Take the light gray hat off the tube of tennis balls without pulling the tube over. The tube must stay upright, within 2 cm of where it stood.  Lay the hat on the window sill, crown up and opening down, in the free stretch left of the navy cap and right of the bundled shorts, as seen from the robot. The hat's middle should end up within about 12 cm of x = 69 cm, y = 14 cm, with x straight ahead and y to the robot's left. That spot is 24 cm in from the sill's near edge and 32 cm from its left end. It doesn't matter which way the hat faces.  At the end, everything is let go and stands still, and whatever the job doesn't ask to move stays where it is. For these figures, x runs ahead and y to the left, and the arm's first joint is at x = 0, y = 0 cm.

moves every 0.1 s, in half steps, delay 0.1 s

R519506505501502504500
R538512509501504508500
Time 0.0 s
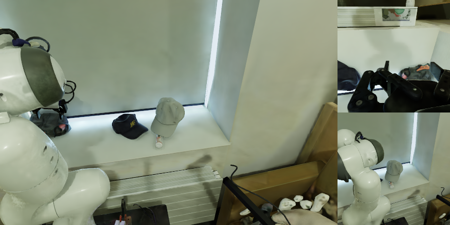C533 R359633440480597514403483481087e422537326

R575522519505508515500
R602528526508510521500
R633534528511512526500
R650536529511514528500
R658536528512514530500
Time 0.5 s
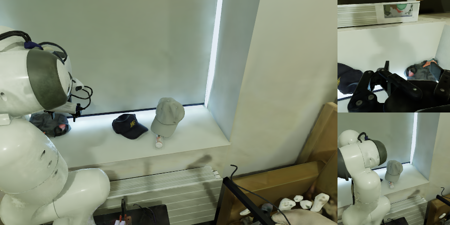C533 R374639445471594517404473487087e424537326

R658536528514514532500
R656538528514514532500
R652540531514516530500
R649544538514518530500
R646550544513518528500
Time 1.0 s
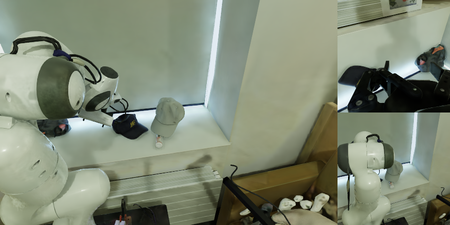C533 R405647450455585527411455495087e431537328

R645556548513520528500
R644558555511520528500
R646558563511520528500
R649562568511522526500
R654568571511524526500
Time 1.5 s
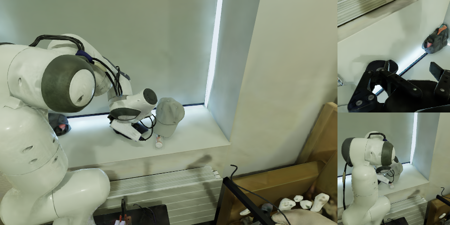C533 R432656455444572542422437505087e433538342

R657574571511526524500
R660580572511528524500
R660584572511530524500
R659588570511530526500
R657590569509532527500
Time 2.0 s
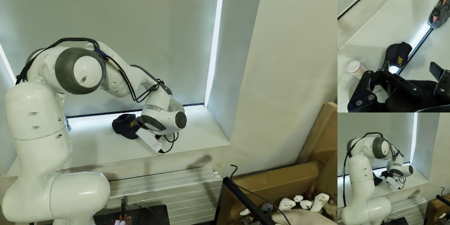C533 R460668465443558558438423515087e432547369

R655592569509532529500
R653590569511532528500
R640582566511528528500
R627572562509526527500
R602554554506520523500
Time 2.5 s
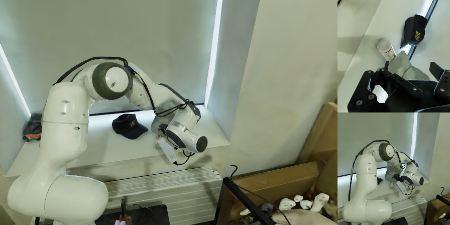C533 R487683473449545574455413522087e444565390

R578538549506516519500
R548518540505510513500
R528504531504504509500
R515494524503502508500
R511490518505502505500
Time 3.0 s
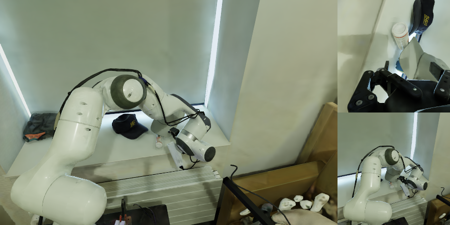C533 R498690478452540578464410524087e452576395

R511490514505502505500
R510492512505502505500
R508494511
R507498507
R503500504
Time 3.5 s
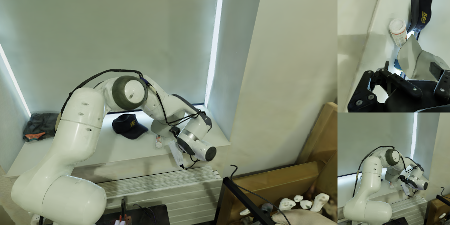C533 R499689479452538579466409523087e453577395

hold
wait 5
R494506509
R486514521
R476524537
R471536550498502498500
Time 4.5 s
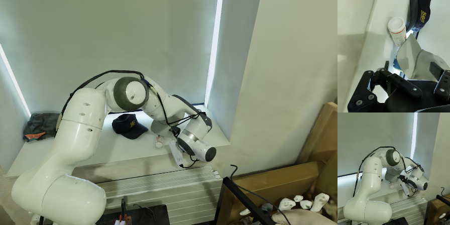C533 R498689481452536580467408521087e454578396

R468540557
R468538559495504495500
R470528558495502495500
R474520558495502495500
R485514541495502495500
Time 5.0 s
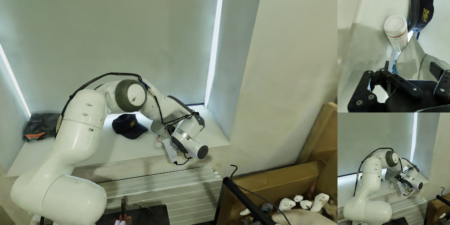C533 R491693491451535580468407521087e452581399

R488512537495502495500
R492512532495502495500
R492512532495502495500
R495512525495502495500
R494514523495502495500
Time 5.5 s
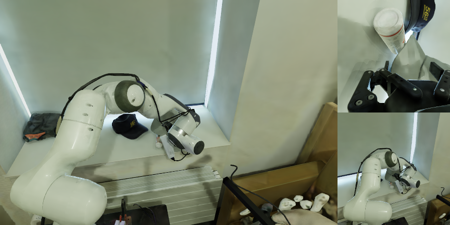C533 R488693498451535580468408521087e450583400

R493514520495504497500
R493514520495504497500
R493514520495502495500
R494514521495502495500
R494512521495502495500
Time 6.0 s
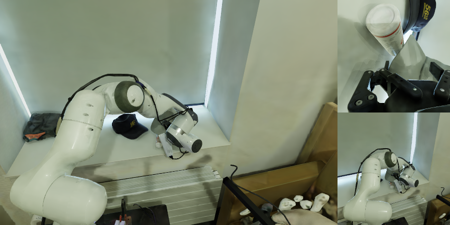C533 R486693501451535580468407521087e449583401

R497512517495502495500
R500512512495502495500
R503510508495502495500
R505510505497504494500
R505510503497502494500
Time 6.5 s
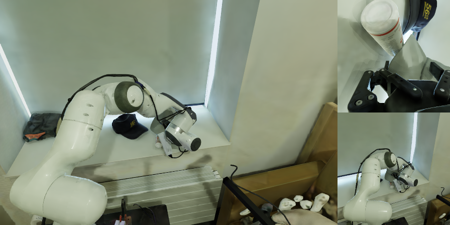C533 R485694503451535580468408521087e448584401

R503510504497502494500
R501510504
R498508502
R500506502
hold
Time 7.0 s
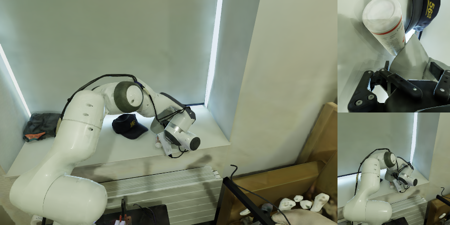C533 R485695503453537580467408523087e448584402

hold
hold
hold
hold
hold
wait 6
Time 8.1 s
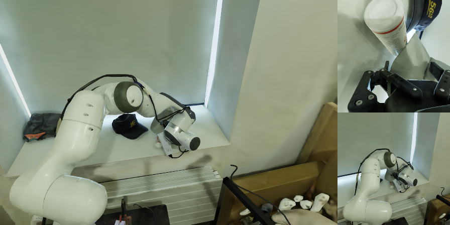C533 R485695503453537580466409523087e448584402

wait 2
R497490494503500504500
R498482488507500505500
R498468480514500510495
R497456472519500513495
R497452460523500514486
R493448452525500514491
R490446447525500514475
R487444443527500511484
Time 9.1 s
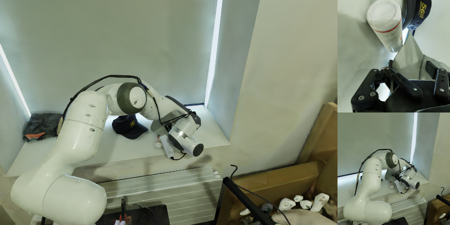C533 R487691499451527583471405513073e452584400

R484442446528500507466
R482442448529500505476
R481444455530500498466
R479446461529500493476
R480446467530500488466
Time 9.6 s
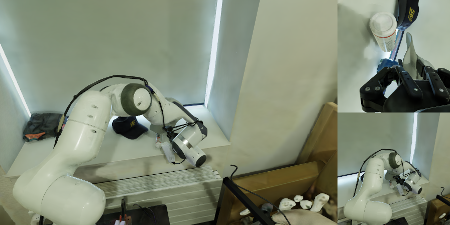C533 R488686491449513585471404497031e456583398

R478446469530498486475
R477430474526500489481
R477418476521502494488
R475402476516504501491
R474384478517502505493
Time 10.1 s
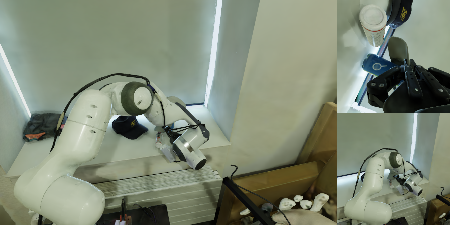C533 R487678488448503586463409481006e457580395

R473366476514502510494
R471352475512502512495
R471344473509500517500
R468338469506498519496
R466354468504498520496
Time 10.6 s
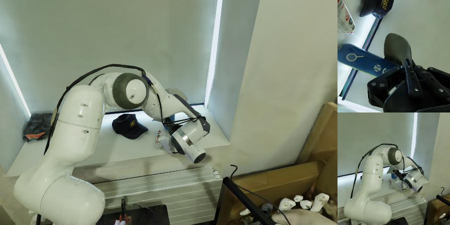C533 R486658488450495587465410474004e454569389

R468374467501496518496
R470416469498496513496
R473452473498496509496
R475476476495498507496
R476488480495498505496
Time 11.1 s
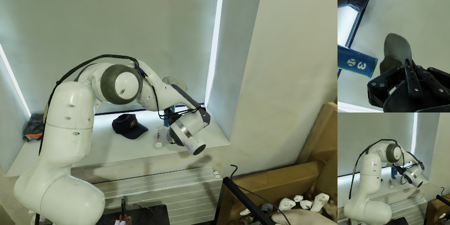C533 R485641486451489586470409471004e452560381

R478490482495496505496
R479488484495496505496
R481486487497498505496
R486486490
R491490496
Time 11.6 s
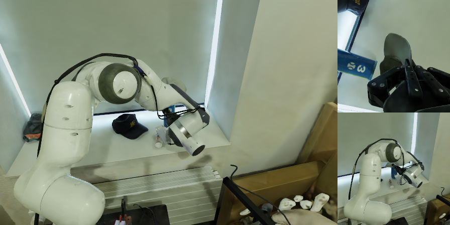C533 R483640484450489586472408472004e451558380

R494496499
hold
R500506502
R503506504
R505504503
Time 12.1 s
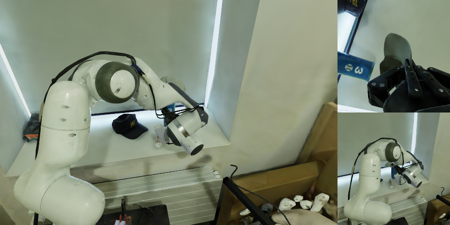C533 R481639484450489586473408473004e450556378

R505504503
R505504503
R505504503
R505504503
R505504503
R503504504
R503504504
R501502504
R501500504
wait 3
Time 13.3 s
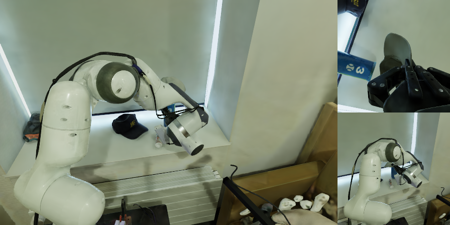C533 R482639484450490586473408473004e450557378

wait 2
R479500496498498500496
R458502493498496502496
R416506487494492503496
R383508481491490506496
R344508472487486506496
R323504466485486505496
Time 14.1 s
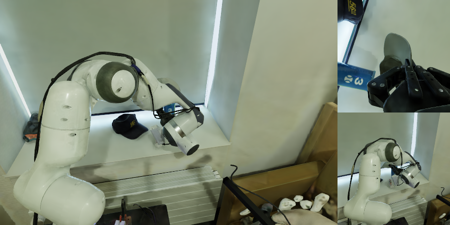C533 R472641485447489584477406473003e448556378

R312502460482486503496
R311500456482486503496
R312498451483486505496
R316500451483488505496
R321502454483490505496
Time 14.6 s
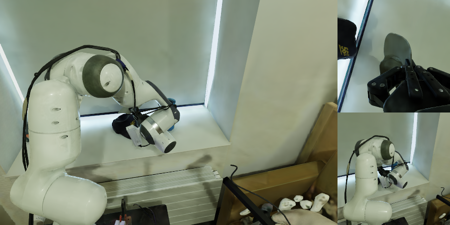C533 R439644481437494577484403480003e439550374

R323502455483490507496
R325502457481490508496
R327504457481490508496
R329506456479490508496
R330506458479490508496
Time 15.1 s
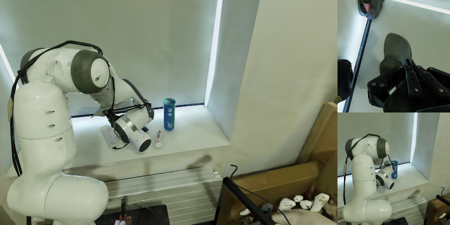C533 R405646477429497571491401487003e430546369

R335512457479490508496
R340516458481490508496
R357532461483492507496
R369548463483492505496
R397576470484496503496
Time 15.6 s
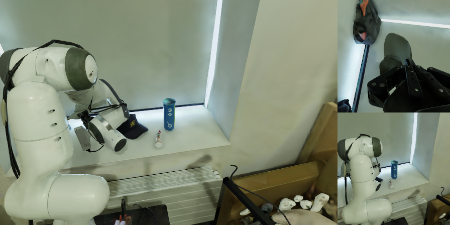C533 R373649472423499564497400494003e422546369

R421598478486498503496
R449618487492500499496
R466626494
R480622500
R484616501
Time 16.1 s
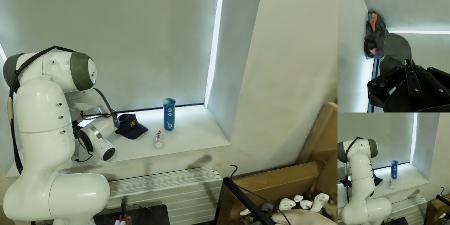C533 R360664468421501562499400501003e417552379

R488594502
R490574502
R492552501
R494538499
R495522497
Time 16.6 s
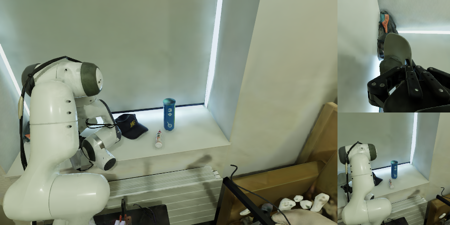C533 R358679468422501562499400501003e416563391

R497514494
R497508494
R499504494
R499504492
R499504492
R499504492
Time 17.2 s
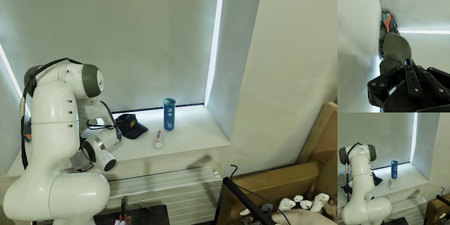C533 R358681469422501562499400501003e416565393

R498504490
R501502492
R503502493
R506500497
R506498499
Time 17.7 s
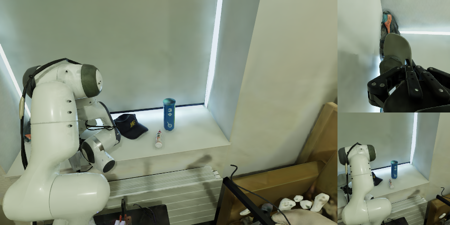C533 R357681468422501562498400500003e415565393

R504498499
hold
hold
hold
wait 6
R500500498498500498514
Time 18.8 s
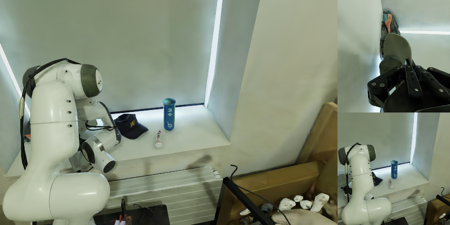C533 R358682468422501563498400500003e415565393

R502504498495500497507
R504508497493500493525
R505514495490500490516
R507520495485500486535
R507522495485500484525
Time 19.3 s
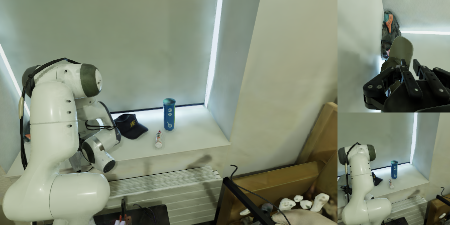C533 R358682468422504563496400501026e415564392

R506530497480500479533
R504536499475500476525
R500544502470500469529
R497550507467502465520
R501550506467502465521
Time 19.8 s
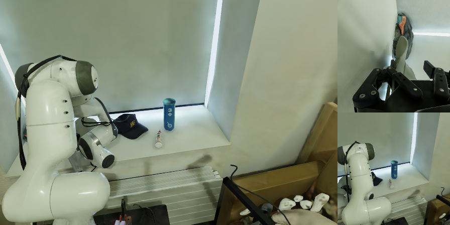C533 R359689466423521560482402512071e413561389

R507548505467504465512
R527536491473504473510
R545526479480504479500
R561510468483504485500
R571500454485502486500
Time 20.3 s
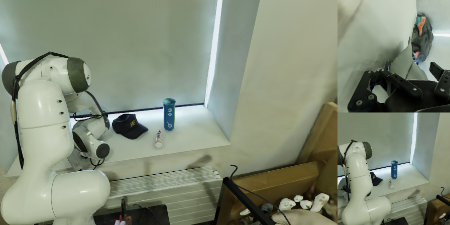C533 R361695464429543556466410526087e410557384

R575472445488500488500
R577446441490500492500
R577426441493502495500
R578414439493502497500
R558434453495502497500
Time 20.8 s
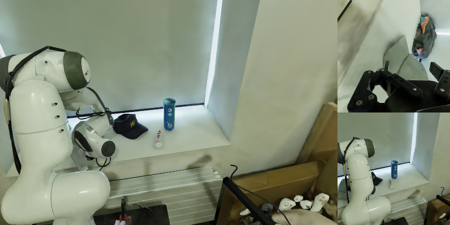C533 R372690456432548555462412529087e414550376

R539458466
R521482480
R512498488493500497500
R511508492493498497500
R511508496493498497500
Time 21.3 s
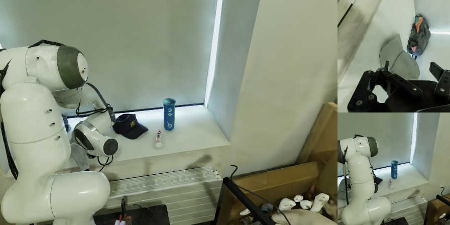C533 R377682452432548556462412529087e417544366

R512506500493500497500
R509502502
R505500505
R499498506
R497498505
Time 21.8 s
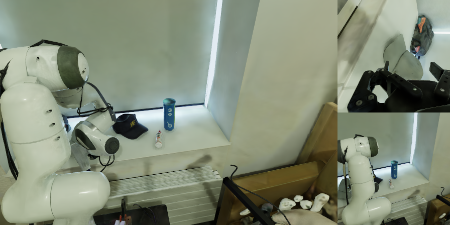C533 R379683451433550554461414532087e418544366

R494500503
R496500501
hold
hold
hold
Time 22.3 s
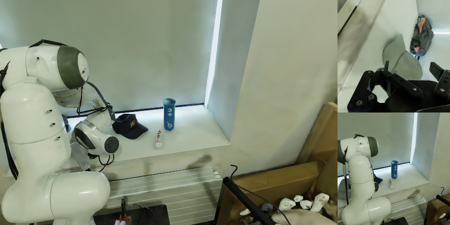C533 R378683451432550554461414532087e417544366

hold
hold
hold
hold
hold
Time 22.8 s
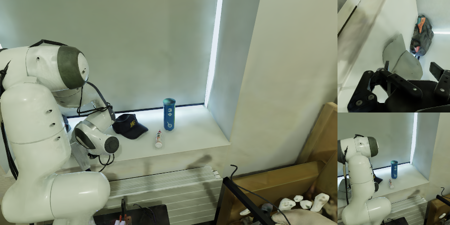C533 R379683451432550554461414532087e418544366

hold
hold
hold
hold
hold
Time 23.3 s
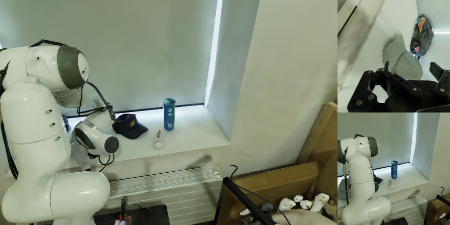C533 R379683451432550554461414532087e418544366

done
